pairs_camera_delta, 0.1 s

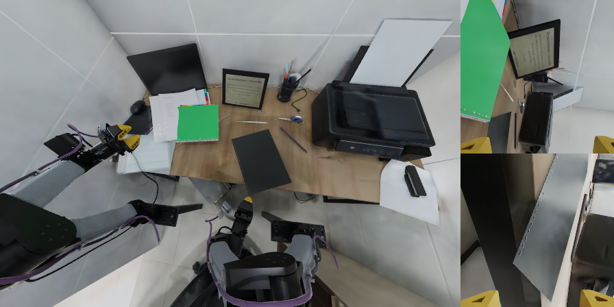R 75 207 557, 37 -71 60, 2 -64 -76, 38. L -396 -83 521, 67 -64 37, 3 -47 -88, 50. Camera 628, -6 -34 -94

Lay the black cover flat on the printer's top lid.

R: position x=-1 y=+4 z=+23 rotation rx=+4.5 ry=-0.2 rz=+3.6 grip=-1 | L: position x=+0 y=+0 z=+0 grip=-1
